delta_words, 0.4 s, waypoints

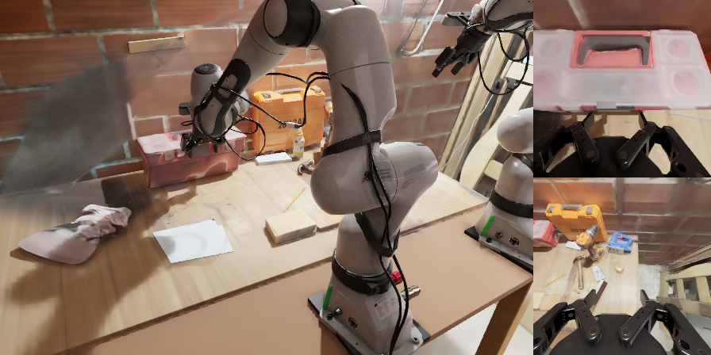R 580 249 1171, -23 87 43, 89 1 46, 90. L -224 517 1128, -17 91 37, 90 -1 44, 90. Camera 633, 0 48 88, 100 0 0

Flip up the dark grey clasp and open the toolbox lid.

L left 6 down 4 away 4 tipaway 1 tipleft 1
